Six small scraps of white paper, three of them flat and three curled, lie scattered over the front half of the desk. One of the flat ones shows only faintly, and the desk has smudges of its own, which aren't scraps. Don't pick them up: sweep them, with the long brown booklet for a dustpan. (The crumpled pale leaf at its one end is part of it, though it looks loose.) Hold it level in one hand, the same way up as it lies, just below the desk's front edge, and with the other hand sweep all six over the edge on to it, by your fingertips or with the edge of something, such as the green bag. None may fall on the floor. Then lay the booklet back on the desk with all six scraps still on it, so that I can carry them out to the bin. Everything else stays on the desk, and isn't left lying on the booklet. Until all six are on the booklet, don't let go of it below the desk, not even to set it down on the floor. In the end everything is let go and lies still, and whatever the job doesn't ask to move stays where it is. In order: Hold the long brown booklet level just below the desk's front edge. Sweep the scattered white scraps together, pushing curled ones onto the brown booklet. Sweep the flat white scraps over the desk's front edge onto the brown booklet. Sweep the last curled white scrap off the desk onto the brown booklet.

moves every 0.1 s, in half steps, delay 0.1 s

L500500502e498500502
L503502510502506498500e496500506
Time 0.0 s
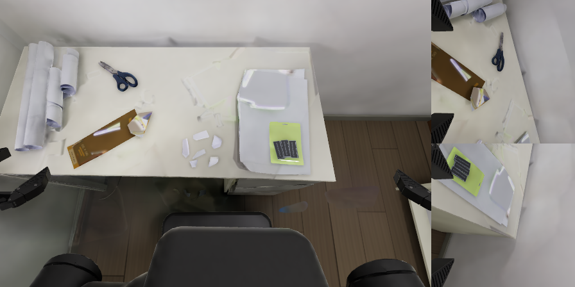C572 R615626280470557576593501537108e597640183 L392627283531557576591504460108e401633174

L505506520504512494500e489500511
L508510530507518490500e483498517
L510514537507522488500e479498523
L512520541507524486500e475498529
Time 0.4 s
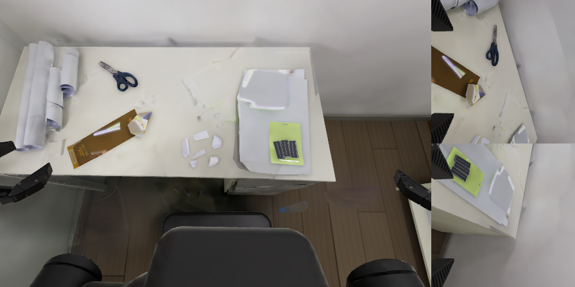C572 R615626280470557576593501537108e597640183 L393629289542552574586502450108e399633177

L512526545507526484500e472496533
L510534547509526484500e470494537
L508542544509526484500e472494537
L506552538507524484500e472492539
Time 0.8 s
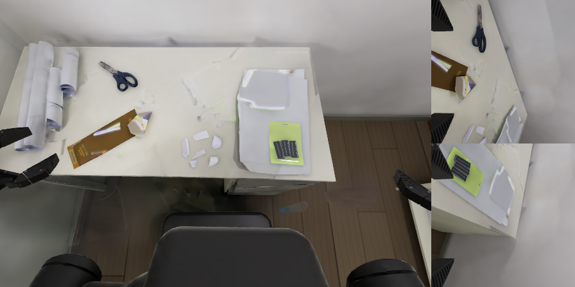C572 R615626280470557576593501537108e597640183 L395634298560542568575498434108e393632184

L502560534505522486500e472490539
L499568528505520488500e472490539
L493574522504516492500e474488539
L487578511502512494500e476488535
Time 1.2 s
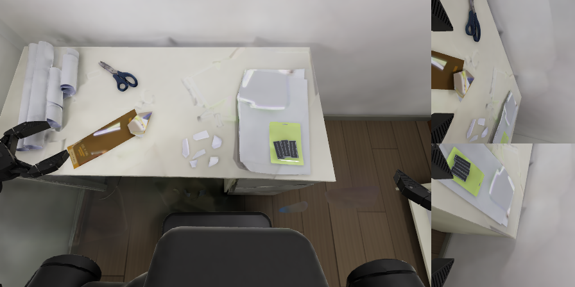C572 R615626280470557576593501537108e597640183 L395647303572534560565497424108e387629191

L484578503500510496500e478486535
L480576495500508500500e480486533
L477570489500508504500e482486529
L475564485498506506500e485486527
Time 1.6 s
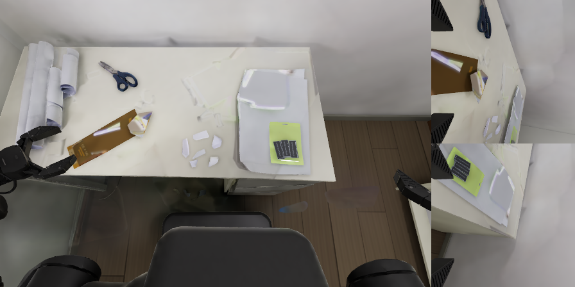C572 R615626280470557576593501537108e597640183 L391661303576534555559498419108e383627197

L473554485498504506500e487488521
L477544485498502506500e489490517
L483532487e493492512
L488518491500500502500e496496506
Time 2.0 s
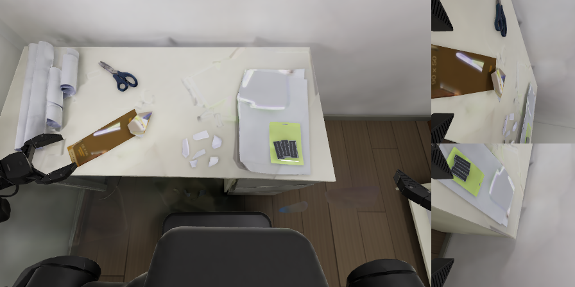C572 R615626280470557576593501537108e597640183 L387670300576537554558499418108e381625201

L496508496e498498504
hold
hold
hold
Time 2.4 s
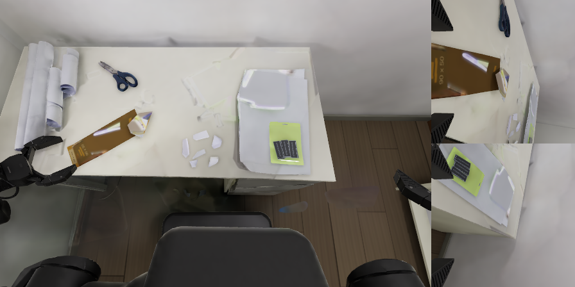C572 R615626280470557576593501537108e597640183 L386671299576537554558500418108e381624201

hold
R500500500500500500460 L502504502
R500500500500500500460 L504510502
R500500500500500500460 L504512504
R500500500500500500460e507486480 L504512504
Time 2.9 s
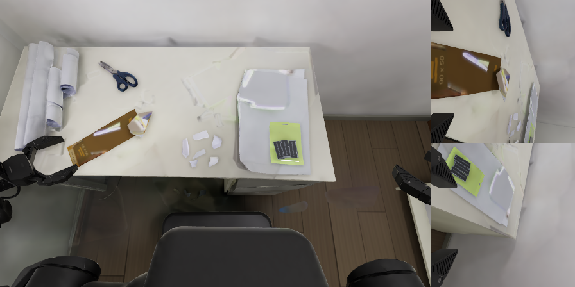C572 R615626280470557576593501537073e597640182 L387672300576537553558500418108e381625202

R500500500500500500460e507482474 L504510504
R504502496498500498460 L502510502
R502500500500500500460 L502510502
R498500502500500500463 L504508502
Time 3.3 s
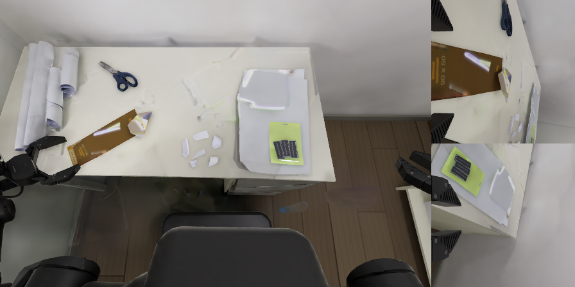C572 R615626280470557576593501537025e598638180 L387674300576537553558500418108e382626203

R500500502500500500475e505484480 L504506502
R500500500500500500489e507482476 L502506502
R504500496 L502508502
L502508500
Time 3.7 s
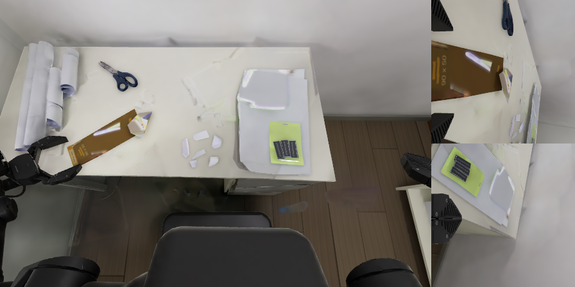C572 R615626280470557576593501537000e598637178 L388675301576537553558500418108e382626203

L502506500
L502506502
L502506502
Re503490486 L502506502
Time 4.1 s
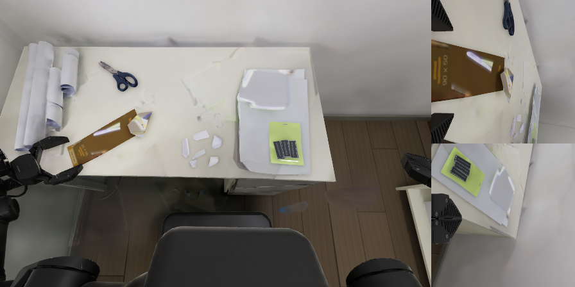C572 R615626280469557576593501537000e598636178 L388676301576537553558500418108e382627204

Re503490486 L502506500
L502506500
L502506502
L502506502
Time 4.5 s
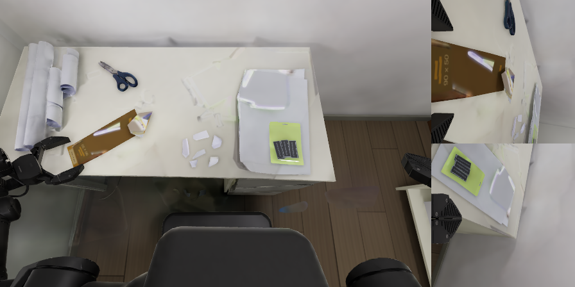C572 R615626280470557576593501537000e599635176 L388677301576537553558500418108e383628204

L502504500
hold
hold
hold
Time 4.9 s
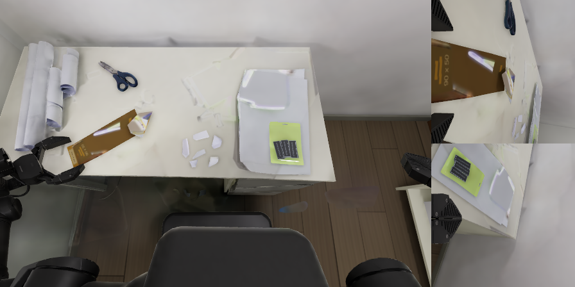C572 R615626280469557576593501537000e599635176 L388677301576537553558500418108e383628204

hold
hold
L500500500500500500462
L500500502500500502462
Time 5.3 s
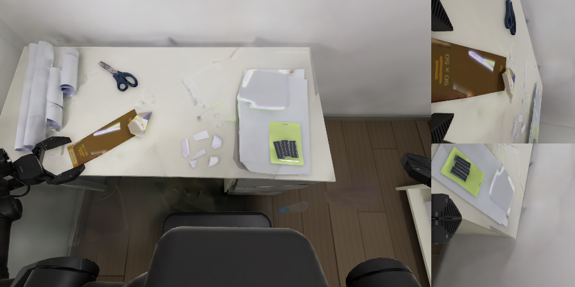C572 R615626280469557576593501537000e599635176 L388677301576537553558500418104e383628204

L500500502500500500467
L500500500500500500480
L498500500500500500480
L500500500500500500480
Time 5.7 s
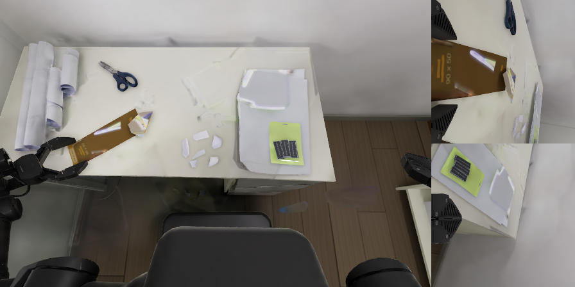C572 R615626280469557576593501537000e599635176 L388677301576538553558500418091e383627204

L500488500
L500476500
L498468500
L498468500
L500468500
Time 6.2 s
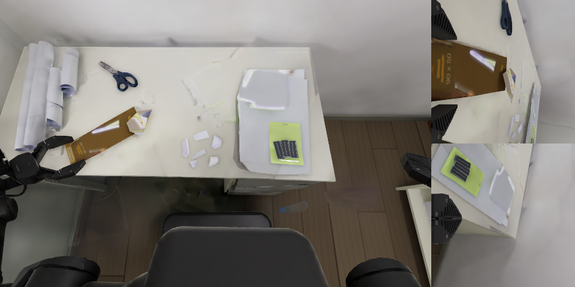C572 R615626280469557576593501537000e599635176 L389672301576537553558500418091e381625202

L500468500
L498468500
L498474500
L498486500
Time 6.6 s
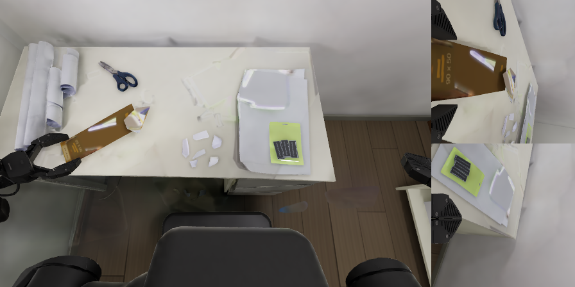C572 R615626280469557576593501537000e599635176 L389667301576538553558500418091e380623200

hold
hold
hold
L508500494500502500490e500498496
L533504478498510502490e501496484
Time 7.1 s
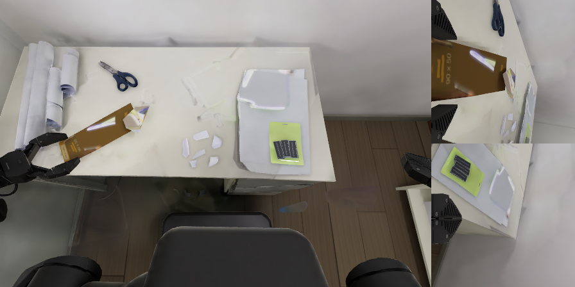C572 R615626280469557576593501537000e599635176 L389666301576538553557500418091e380622198

L564508453498518504490e502490466
L592510427496526504490e505484450
L613510404494530504490e505476438
L624500388494534504490e507466432
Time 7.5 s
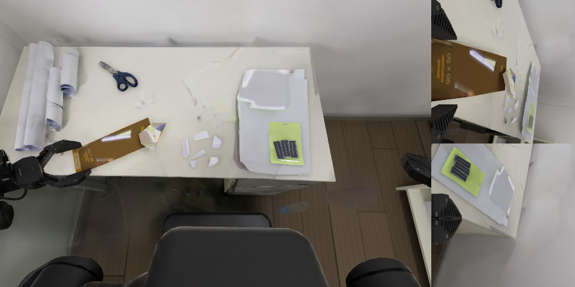C572 R615626280469557576593501537000e599635176 L406668288582541539543499410091e380618190

L628490378496536502490e507458432
L624480376496536500490e507452438
L614474380496532500490e507450444
L597470395496528498490e506452454
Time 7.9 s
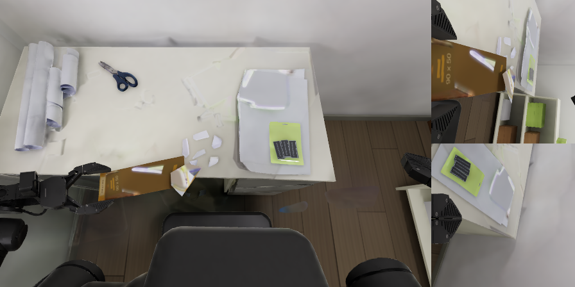C572 R615626280469557576593501537000e599635176 L431665264589543517520496402091e381610179

L574472418496522498490e504460468
L545482450498514498490e503474480
L517492479e503488490
L502498494
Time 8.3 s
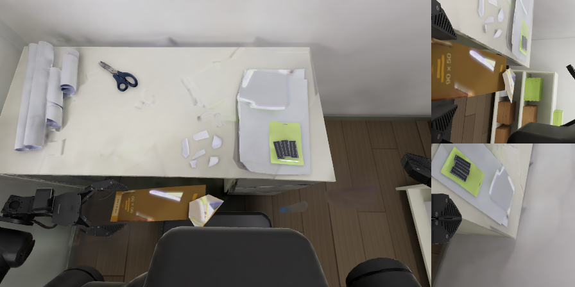C572 R615626280469557576593501537000e599635176 L441661252591541506509494401091e382605174

hold
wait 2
R500502502e498502502
R499502512502498498500e500504506
R497504526504496496500e503506512
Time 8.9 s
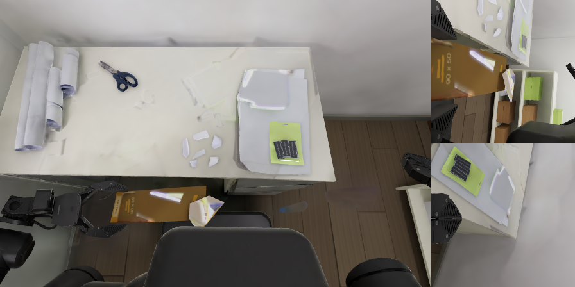C572 R615626281469557576593500537000e599635177 L441660252591541506509494401091e382604173

R496506540504496494500e507508520
R493508552504494492500e509510528
R489508564507490488500e508512536
R482510573509488486500e508514540
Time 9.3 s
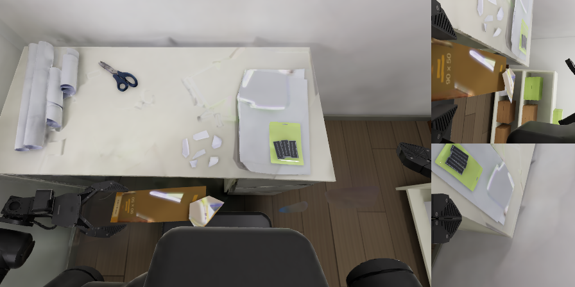C572 R615628291470556577591492541000e601637182 L441660252591541506509494401091e382604173

R474512583511486485500e508514542
R465512590511484483500e510514549
R455512596511482481500e511512553
R443510601513480479500e511510557
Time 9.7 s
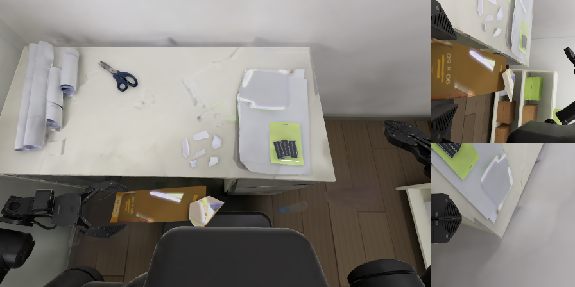C572 R609630308470555578585477548000e603639191 L441660252591541506509494401091e382604173

R431510603515480477500e509510559
R417508602515478475500e509508561
R403508599515474473500e509504563
R391508593518472471500e509502561
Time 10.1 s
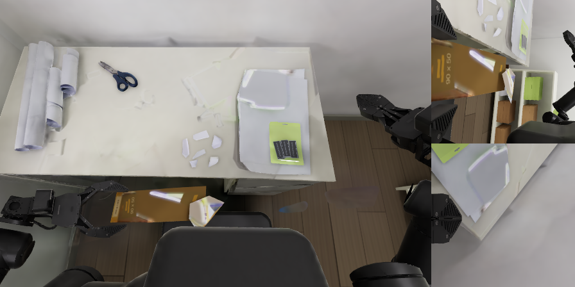C572 R595632329469551580570456556000e605640202 L441660252591541506509494401091e382604173

R378510584520470469500e507500558
R366514573520468467500e507496556
R359518559520466467500e507494554
R352522545522464467500e507492552
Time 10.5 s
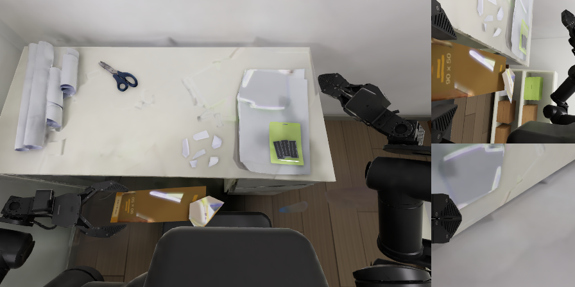C572 R570634344464547580545433560000e606640213 L441660252591541506509494401091e382604173

R348528528522464467500e506490548
R347538510520462467500e506490546
R350544494520460469500e506488542
R359550479520460471500e508486538
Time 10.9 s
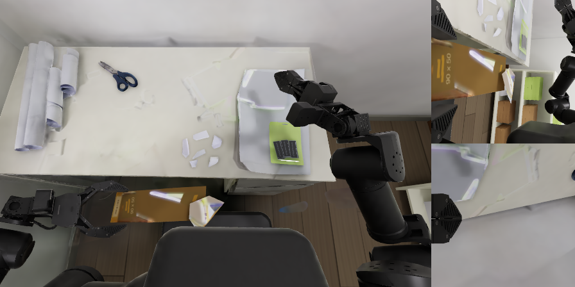C572 R540641348454544577512417555000e608638222 L441660252591541506509494401091e382604173

R370558465518460471500e508486534
R382564454513462473500e506486532
R395568447513462475500e507486528
R409566441511464479500e507488524
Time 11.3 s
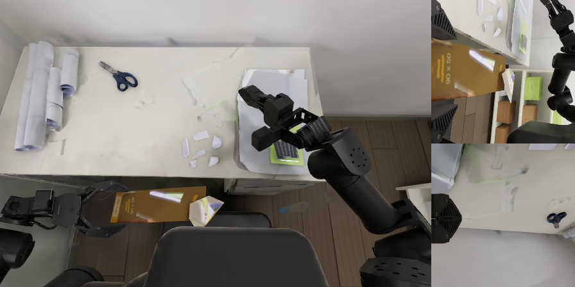C572 R515653339442546568481412543000e609635227 L441660252591541506509494401091e382604173

R427568440509468480500e507488520
R441560443507472482500e505488516
R455554448505476486500e505490514
R466542456505480490500e503492510
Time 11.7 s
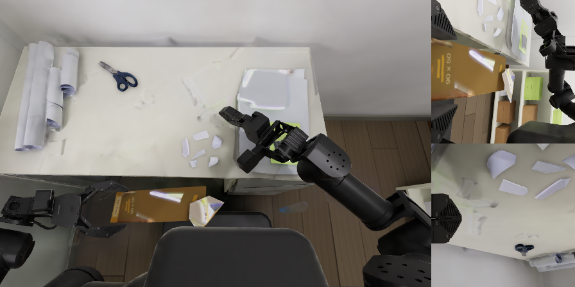C572 R503666327435550557463413533000e610633231 L441660252591541506509494401091e382604173

R480534469505486490500e504494508
R489520483502492494500e502496506
R494506494e500498504
hold
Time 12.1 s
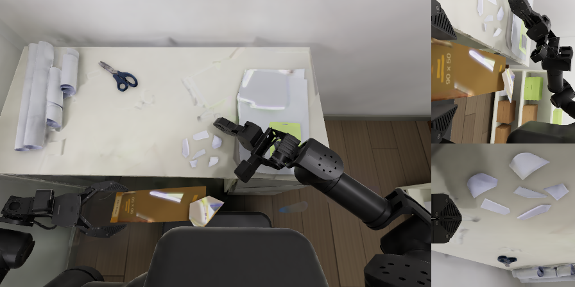C572 R500671323433552554458414530000e611632232 L441660252591541506509494401091e382605174

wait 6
R500510500500502500500 L500512500
R500522500500504500500 L502524500
R498532498500506500500 L502530502
R498534496498506500500 L502530502
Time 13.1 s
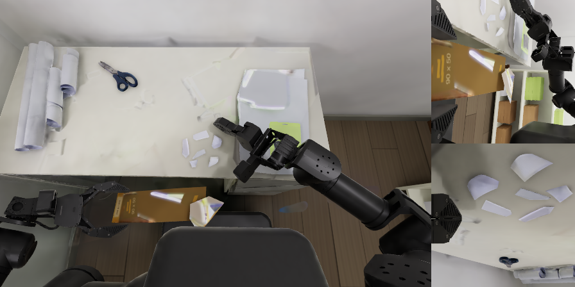C572 R500673324435551556458414529000e610633231 L441664252591541506509495401091e382606174

R498534496498506500500 L502530502
R500532498500506500500 L502530500
R498522496 L502520500
R496510494498504502500 L502520502
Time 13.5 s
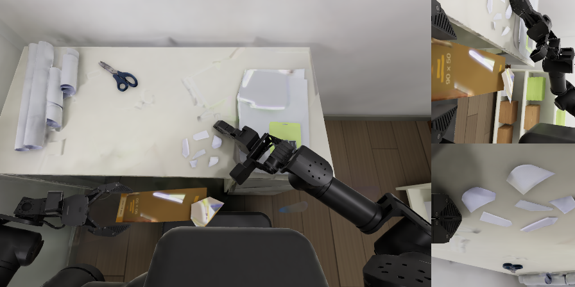C572 R500677324437551558459414530000e608635230 L441669252591541506509494401091e382608176

R496510492 L502526502
R495510488498504500500 L502530502500500498490
R495510486496506500500 L502530502
R493510484496506500500 L502530502
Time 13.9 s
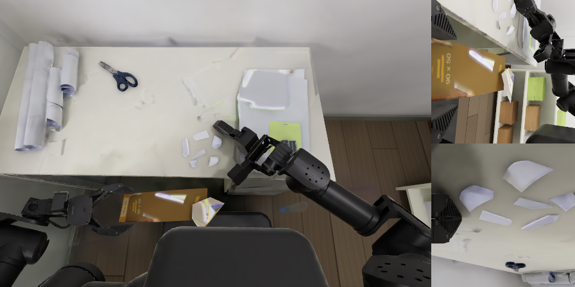C572 R500677324439550561461414532000e607637228 L442675252591541506509495401091e382611178

R493510484 L502530502
R493510488 L502520502
R495510488498502500500 L502520502
R493510488498506500500 L502526502
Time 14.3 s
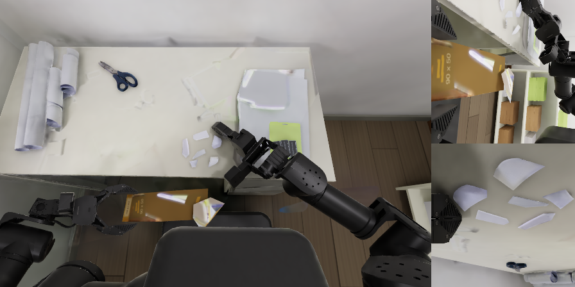C572 R499677322440550562462414533000e606638227 L442679252591541506509495401091e382614180

R491510484496506500500 L502530502
R489510481 L502530502500498498490
R491510484496504500500 L502530502
R493510486 L502530500
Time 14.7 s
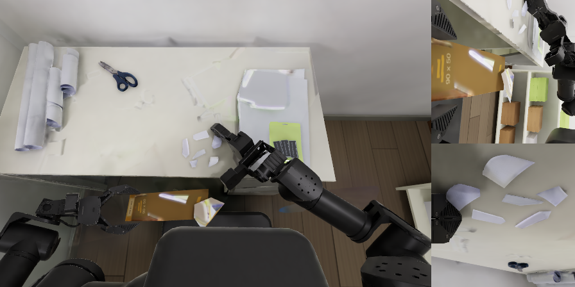C572 R498677321443551565463414534000e605640226 L442685252591540507510495401091e383618182

R493510486 L502518502
R489510483498504500500 L512508509500496500490
R483510479498508500500 L519502517500490500490
R477510473496508500500 L525500517500486498490
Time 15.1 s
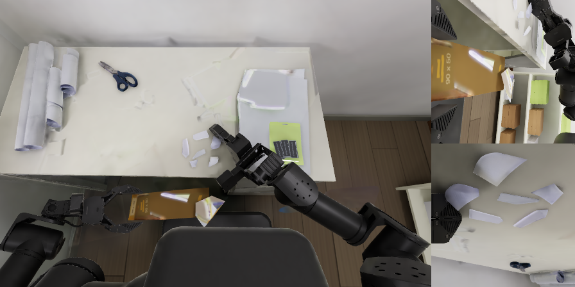C572 R496677320445550567464414535000e602641224 L444688254591540510514495401091e385620181

R483510475 L519500511500490498490
R481510475496502500500 L517500513500490500490
R481510477 L521500517500488500490
R475510473496502502500 L523500515498488500490
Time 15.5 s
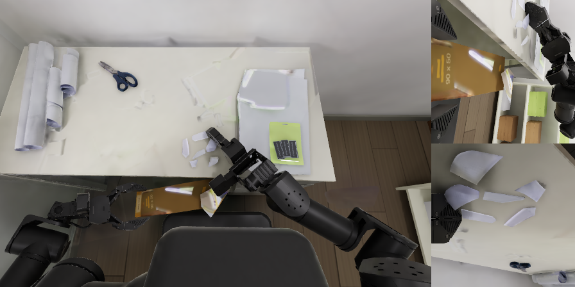C572 R493677317447551568465414537000e599644222 L448688257590540518522495403091e387620179

R483510477 L517500513498492500490
R479510475 L512498507500490500490
R477510475 L508500504500486500490
R473510471 L506502502498486500490
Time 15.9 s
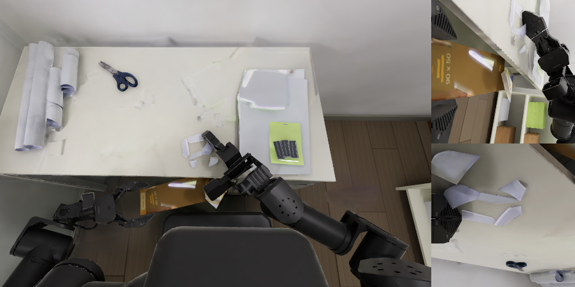C572 R489677314448550569466414537000e596646220 L451688259588540526530495405091e388620176

R483510479 L502500502500492500490
R485510479 L502500502500492500490
R483510479498498498500 L504500504500488500490
R479510475498496500500 L504500502500488500490
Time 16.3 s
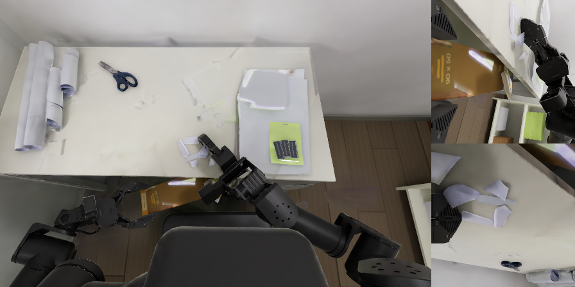C572 R486677311448550569465414537000e594647219 L452688260586540532537495407091e390620172

R481510477496496500500 L504500502500490500490
R483510479496494500500 L502502504500490500490
R483510479498494500500 L502502502498492500490
R487510481 L502500502498492500490
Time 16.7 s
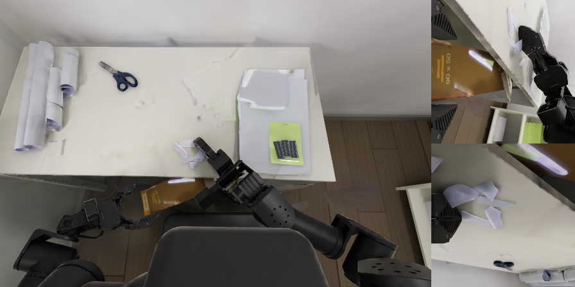C572 R482677308445550567465414536000e593648219 L452688261584540538543495410091e393619169

R489510483498496498500 L502500502500492500490
R489510483496496498500 L502502500500494500490
R491510486 L502500502500494500490
R489510485496496500500
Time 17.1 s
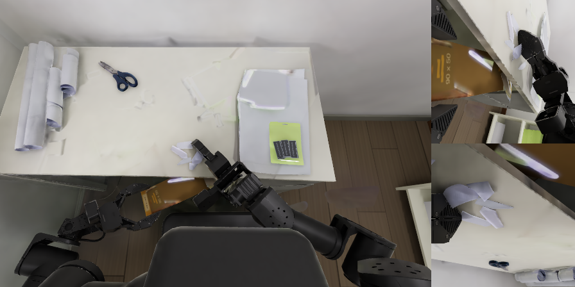C572 R481677306444550566464414535000e592648219 L453688261582539542547495412091e394619167

R491510486 L502500502500496500490
R493510488498496500500 L500502502500496500490
R493510488 L500502500498496500490
R495510488498496498500 L502502500498496500490
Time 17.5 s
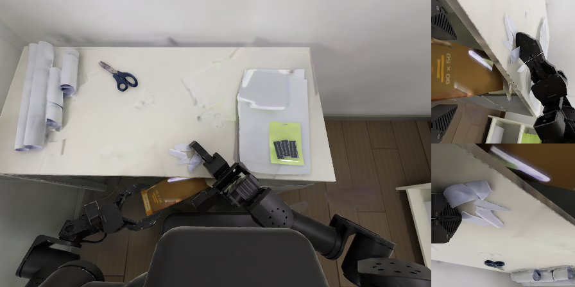C572 R479677305443550565464414535000e592648219 L453688261581539544549495413091e395619166

R495510490 L502500502500496500490
R497510490
R497510490498496500500 L502500500500496500490
R495510490
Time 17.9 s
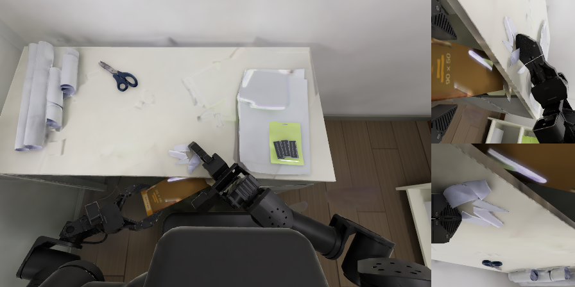C572 R478677304441550564463413534000e592648219 L453688262580539545551495414091e396618165

R499510490 L502500500500496500490
R498510492496498498500
R497510490 L500502502500496500490
R495510490 L500502502
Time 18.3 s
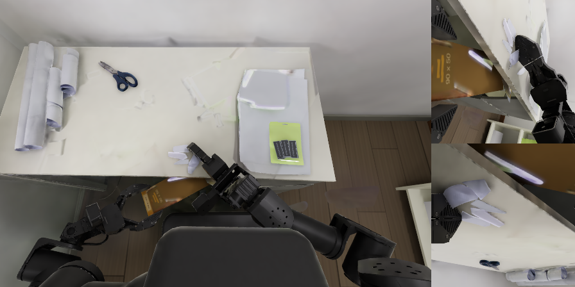C572 R478678303441550563462414534000e593648219 L453688262579539547553495415091e396618164

R495510488498496498500 L502500500500496500490
R495510490
R497510490 L502500500500496500490
R498510492
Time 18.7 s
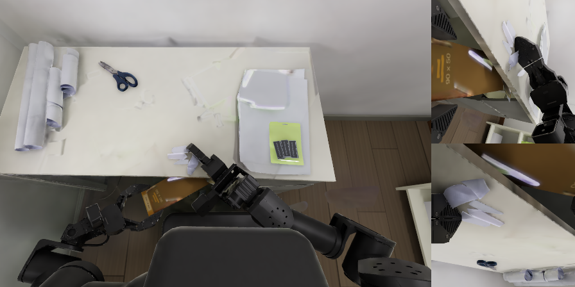C572 R477677302440550562462414533000e593648220 L453688262578540548554495416091e397618163

R498510492
R498510492
R500510492
R500510494
R500510494
R500510494
R500508494
R500508494
R500508494
R500508494
R500508494
R500508494
R500508494
R500508494 L494498498500506500490
R500508494 L488496495500514500490
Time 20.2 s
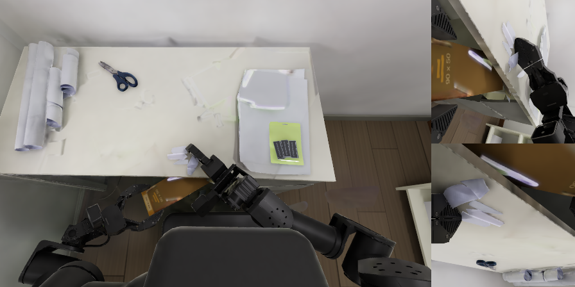C572 R477677302440550562461414533000e592648220 L454688261579540547554494416091e397618164

R500508494 L482494499500516500490
R500508494 L482492501502516500490
R499508482 L488494501502510502490
R500508470498498500500 L492498506
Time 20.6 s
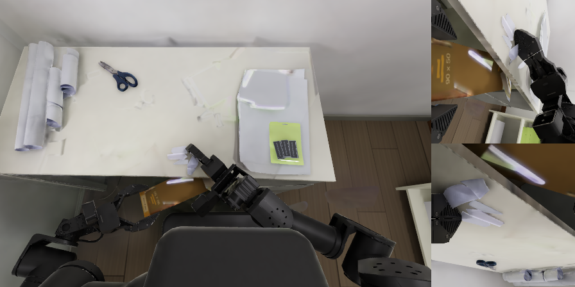C572 R477677302440550562462414533000e593648219 L451687260583540539545495411091e393618167

R498508464 L496498504
R500508464498496500500
R500506464
R500506468
